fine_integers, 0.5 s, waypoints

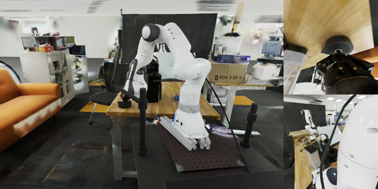R 509 358 40, 45 31 -84, -57 82 0, 0. Camera -837 387 556, 94 -12 -32, -13 -99 0
50855,35811,4048,-7736,24636,2287,5

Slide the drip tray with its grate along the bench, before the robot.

47610,31173,3494,-7758,24670,2304,44
